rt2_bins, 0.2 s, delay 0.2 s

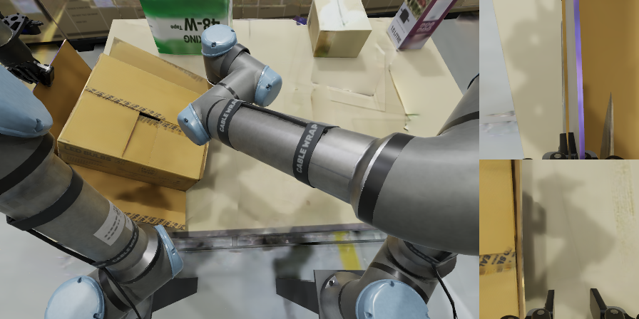R 502 40 259, 0 -1 -100, -8 -100 1, 36. L 568 572 343, 0 -5 -100, -9 -99 5, 5. Camera 64 -4 900, 44 0 -90, 1 -100 1

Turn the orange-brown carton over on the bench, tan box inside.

0 129 134 126 128 128 128 149 129 133 120 127 128 128 255
